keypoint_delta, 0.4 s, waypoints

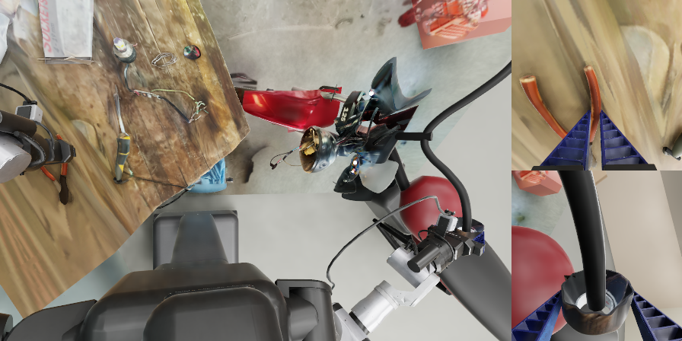R 860 656 -213, 90 19 39, 29 -94 -21, 82. L -342 796 14, 0 100 0, 99 0 15, 14. Camera 810, 23 97 -3, 97 -23 0

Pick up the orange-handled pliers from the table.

R484487541504482497492518508 L500500500486500498514500502
